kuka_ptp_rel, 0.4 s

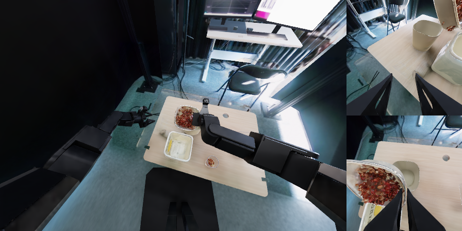R joints -25 24 67 -103 -45 -71 43, 509 -111 250, 57 1 -82, -10 -99 -8, 9. L joints 26 -24 -28 46 -4 -54 11, 567 181 156, 35 -74 -57, -90 -43 0, 51. Torso joints 20. Base. Camera 219 27 775, 51 1 -86, 0 -100 -2

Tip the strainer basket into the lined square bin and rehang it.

R: PTP_REL {A1 2.27, A2 -1.38, A3 0.10, A4 -0.51, A5 3.01, A6 -0.83, A7 -1.13}
R: GRIP(0.0)
L: PTP_REL {A1 -0.09, A2 -0.05, A3 0.06, A4 0.16, A5 0.09, A6 -0.04, A7 -0.04}
L: GRIP(50.7)
